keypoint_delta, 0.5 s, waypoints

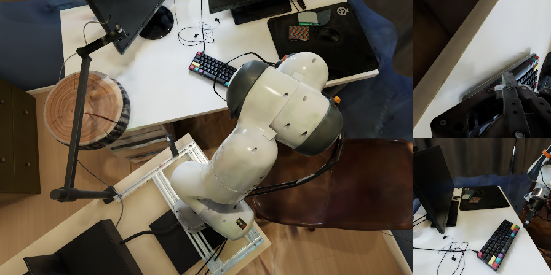R 108 986 445, -69 60 41, -55 -80 25, 0. Camera 1046, -3 97 24, 100 3 0

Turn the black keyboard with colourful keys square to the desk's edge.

R500533500
